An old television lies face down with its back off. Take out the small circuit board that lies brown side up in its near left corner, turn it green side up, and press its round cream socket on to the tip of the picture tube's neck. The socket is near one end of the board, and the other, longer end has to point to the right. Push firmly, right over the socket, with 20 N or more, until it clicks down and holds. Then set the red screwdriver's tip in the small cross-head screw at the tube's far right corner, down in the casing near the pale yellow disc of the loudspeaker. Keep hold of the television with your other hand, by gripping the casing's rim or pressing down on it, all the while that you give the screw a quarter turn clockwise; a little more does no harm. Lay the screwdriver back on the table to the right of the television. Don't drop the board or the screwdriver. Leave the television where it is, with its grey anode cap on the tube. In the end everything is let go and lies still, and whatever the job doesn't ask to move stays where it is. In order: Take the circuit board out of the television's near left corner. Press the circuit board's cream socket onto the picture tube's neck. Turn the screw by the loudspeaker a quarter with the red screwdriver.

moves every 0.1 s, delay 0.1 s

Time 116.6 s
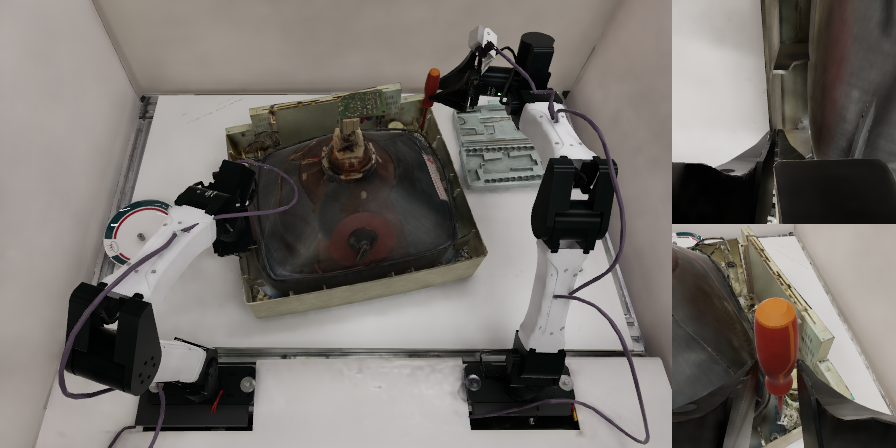C561 R545676428403509524524493597030 L448714355492594532598501520004

R500502505504500500490 L501503500
R500504505503501499490 L501503500
R500504505 L501503500
R500506504 L501503500
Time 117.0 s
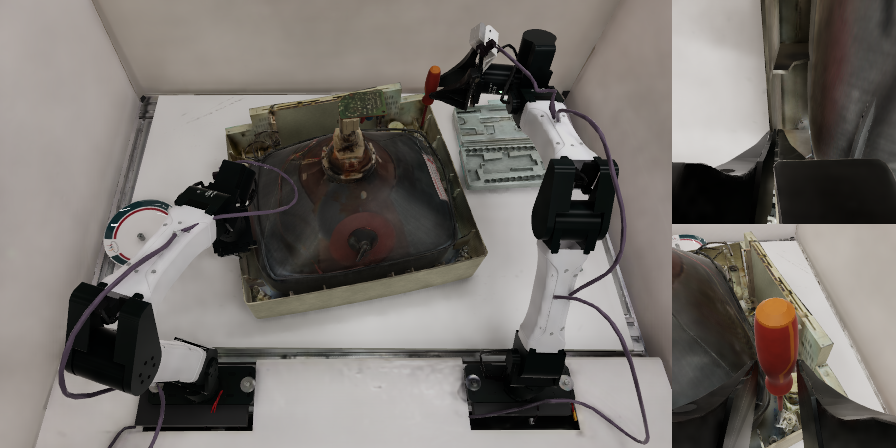C561 R545675428403509524523491597030 L448714355492594532598501520004

R500506504 L501503500
R500505504 L501503500
R500505504 L501503500
R500505503 L501503500
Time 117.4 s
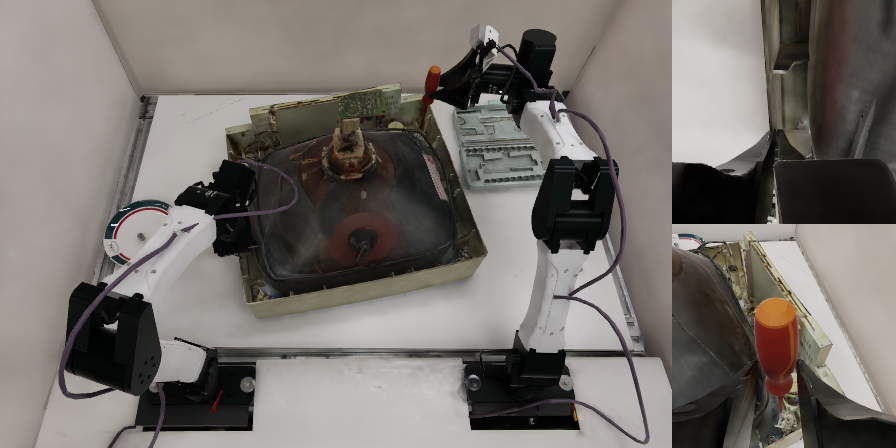C561 R545675428403509524523490597030 L448714355492594532598501520004

R500505503 L501503500
R500505503 L501503500
R499505502 L501503500
R499505501 L501503500
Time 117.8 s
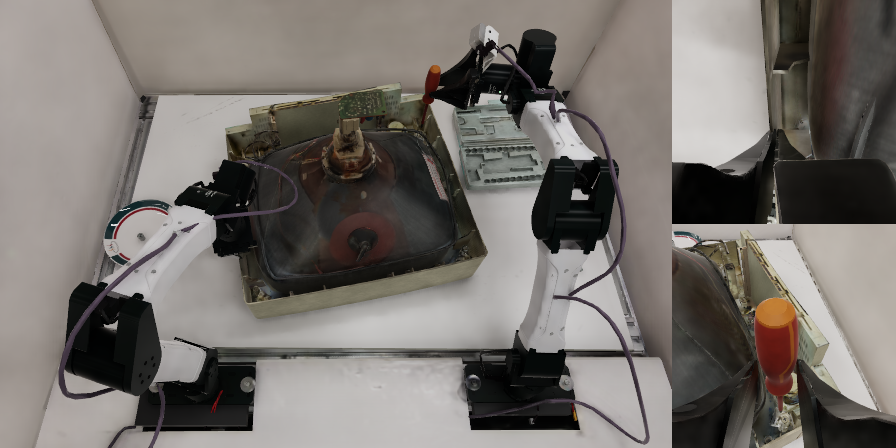C561 R545675429404509525524489596030 L448714355492594532598501520004

R499504501 L501503500
R499503500 L501503500
L501503500
L501503500
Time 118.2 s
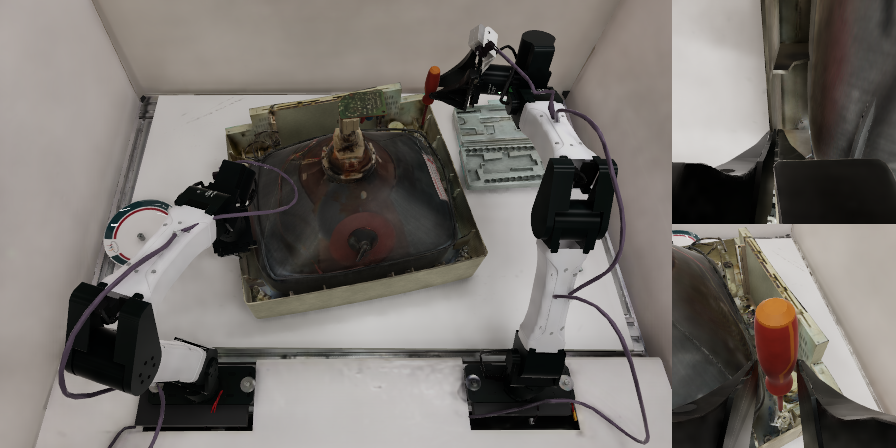C561 R545677429404509526525490596030 L448714355492594532598501520004

L501503500
L501503500
L501503500
L501503500
L501503500
R501502501 L501503500
R502504502 L501503500
R503505503 L501503500
R504506504499500501490 L501503500
R505506505 L501503500
R505504504499500501490 L501503500
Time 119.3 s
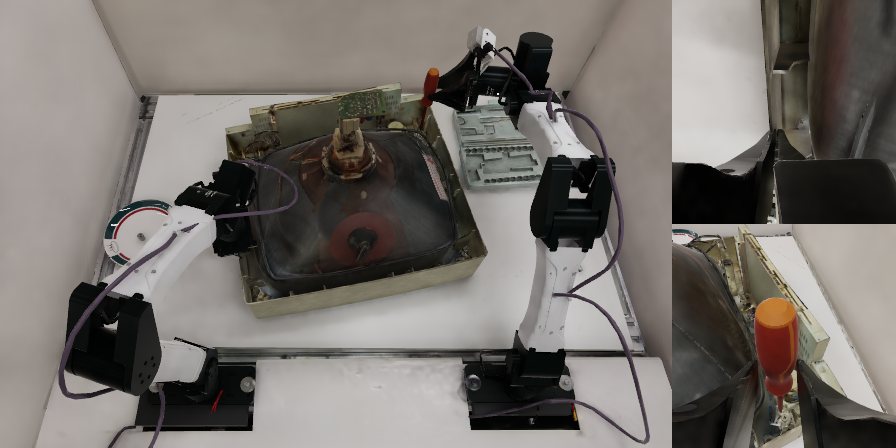C561 R545679430404509525524491597030 L448714355492594532598501520004

R506502503 L501503500
R506500502 L501503500
R506498501 L501503500
R505498501 L501503500
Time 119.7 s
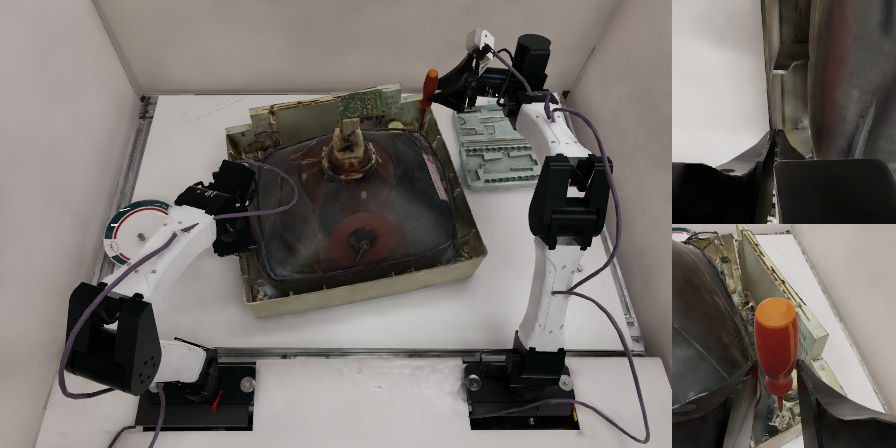C561 R545680431404509525524491597030 L448714355492594532598501520004

R505498500 L501503500
R505498500 L501503500
R505498500 L501503500
R503498499 L501503500
R503499500 L501503500
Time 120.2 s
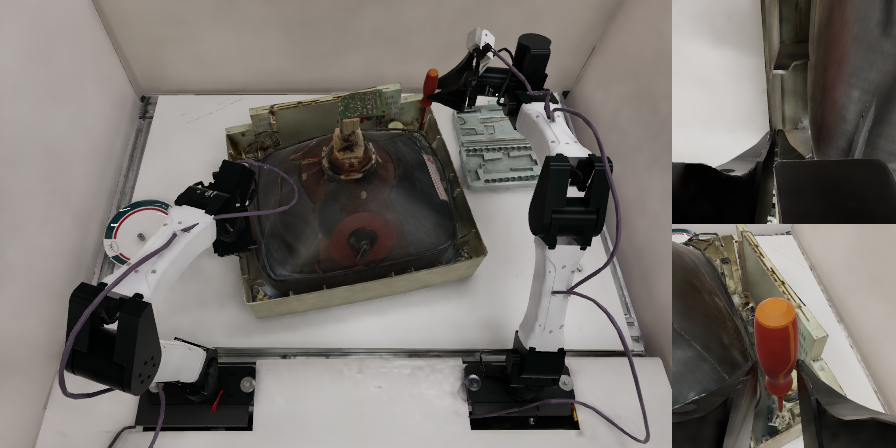C561 R546680431404509525524491597030 L448714355492594532598501520004

R502500499 L501503500
L501503500
L501503500
L501503500
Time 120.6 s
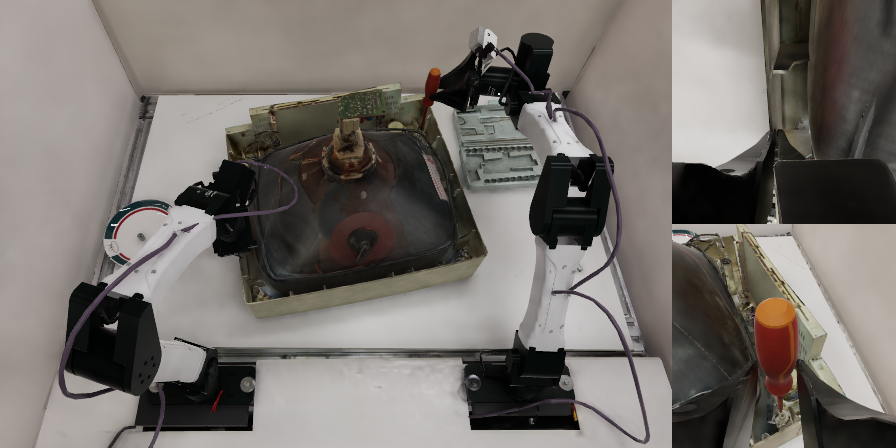C561 R546679431404509525524491597030 L448714355492594532598501520004

R500501500 L501503500
L501503500
R501501500500501499490 L501503500
R502501501 L501503500
R502501501 L501503500
R502501501 L501503500
L501503500
L501503500
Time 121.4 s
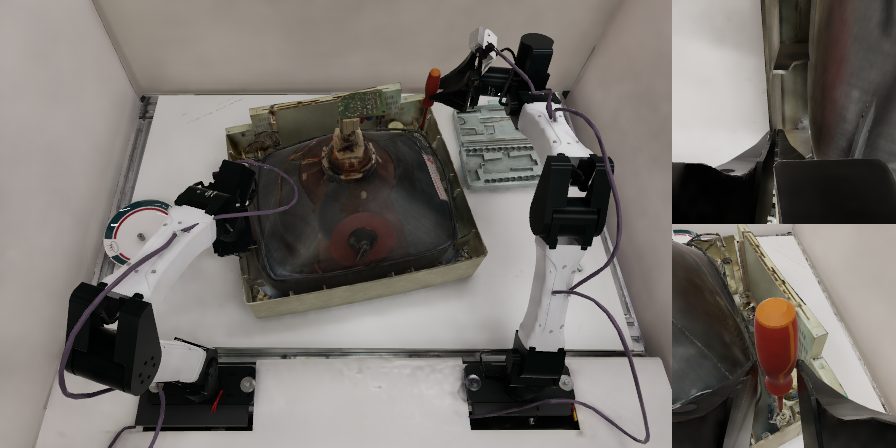C561 R546680431404509525524492597030 L448714355492594532598501520004

L501503500
L501503500
L501503500
L501503500
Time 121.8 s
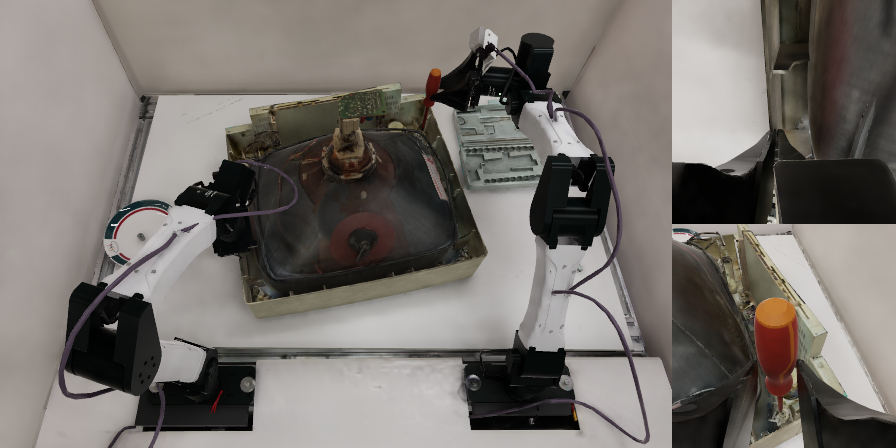C561 R547680431404509525524492597030 L448714355492594532598501520004

L501503500
L501503500
R500500501 L501503500
R501502502 L501503500
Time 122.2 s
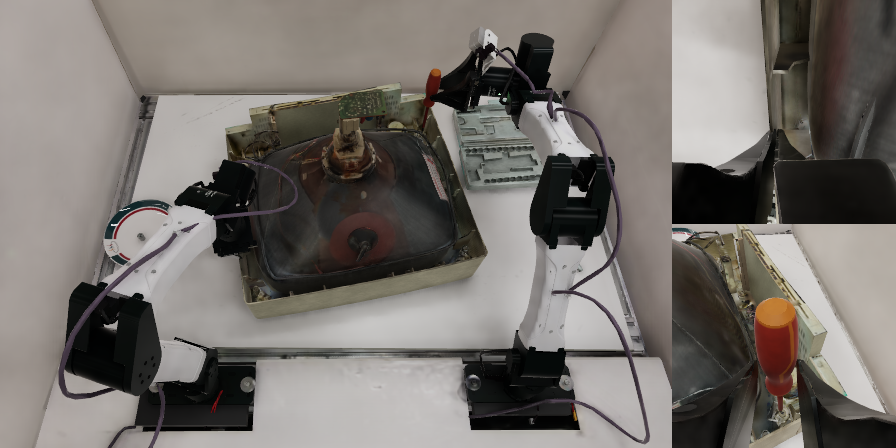C561 R547680431404509525524492597030 L448714355492594532598501520004

R501503502499501500490 L501503500
R500504502 L501503500
R500505502 L501503500
R500506502 L501503500
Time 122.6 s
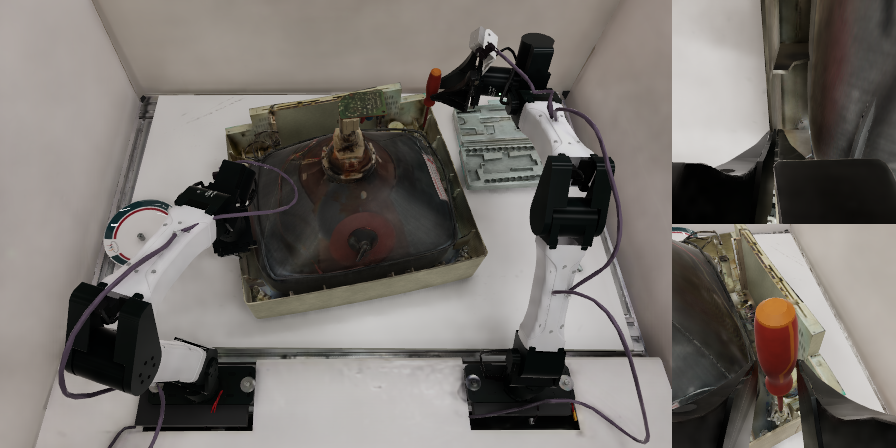C561 R547680431404510526525491596030 L448714355492594532598501520004

R500508502 L501503500
R500508502498500501490 L501503500
R500508502 L501503500
R500508502 L501503500
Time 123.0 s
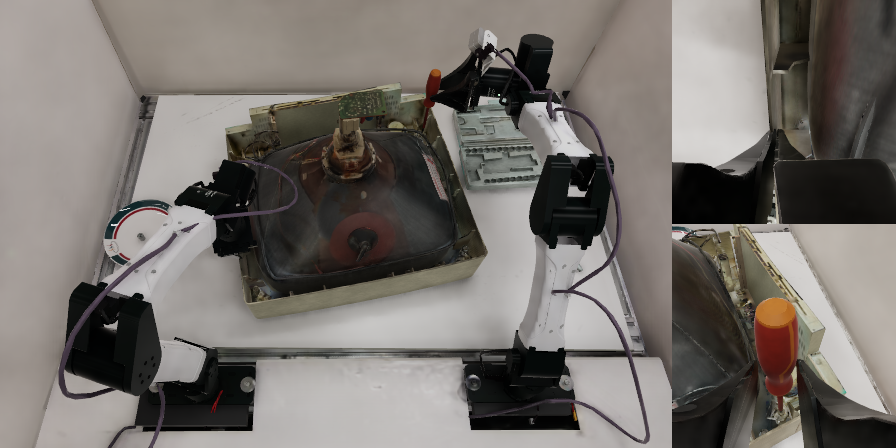C561 R547681432404510526525492596030 L448714355492594532598501520004

R500506501 L501503500
R500506501 L501503500
R500505500 L501503500
R500506500 L501503500
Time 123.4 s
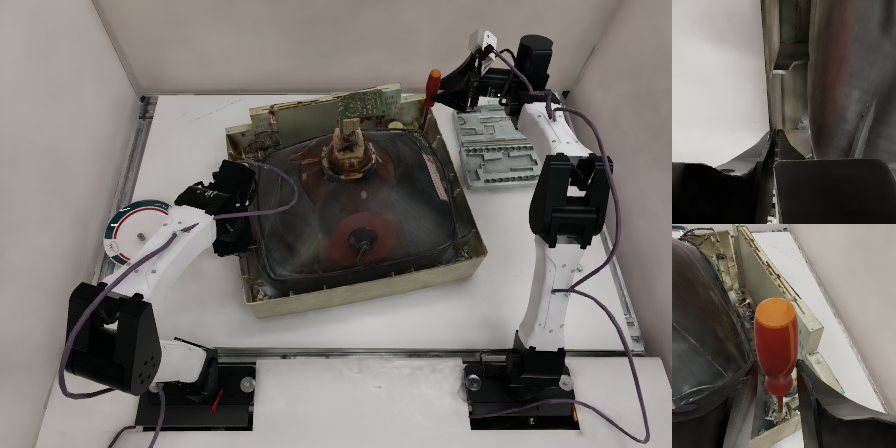C561 R547681432404510526525491596030 L448714355492594532598501520004

R499505500 L501503500
R500505500 L501503500
R500506500 L501503500
R499505499 L501503500
